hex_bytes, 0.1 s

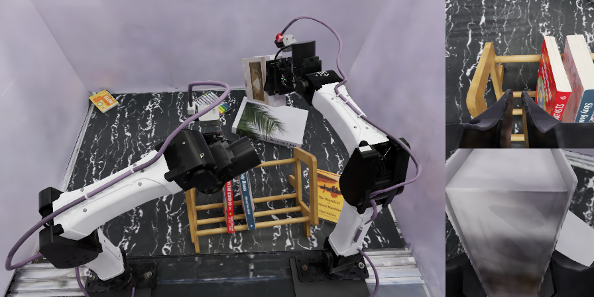R 152 584 637, -33 53 78, 93 7 35, 41. L -49 544 331, -11 62 78, 99 3 12, 10. Camera 830, -1 83 56, 100 2 0

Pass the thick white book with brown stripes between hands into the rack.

7E978E7F381E7C988CACF8237918277647EF84FD1E
